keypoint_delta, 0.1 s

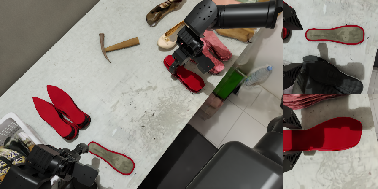R 173 904 371, 1 100 1, -78 2 -63, 50. L -233 795 -49, 0 100 0, -46 0 -89, 74. Camera 958, 0 97 25, 100 0 0

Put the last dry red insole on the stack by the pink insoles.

R500511501491499491509499506 L500500500502500504498500496
